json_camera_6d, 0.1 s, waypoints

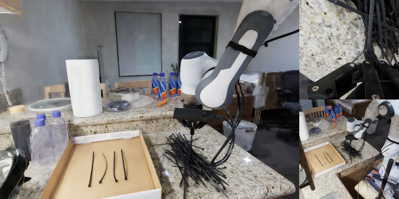R 187 140 708, 13 83 54, -94 -6 32, 3. Camera 394, -2 -97 -24
{"arm": {"position": [0.187, 0.140, 0.708], "rotation": [-0.299, 0.557, -0.774, -0.945, -0.059, 0.323], "gripper": 0.003}}

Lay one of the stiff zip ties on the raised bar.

{"arm": {"position": [0.196, 0.091, 0.728], "rotation": [-0.316, 0.593, -0.740, -0.936, -0.067, 0.346], "gripper": 0.000}}
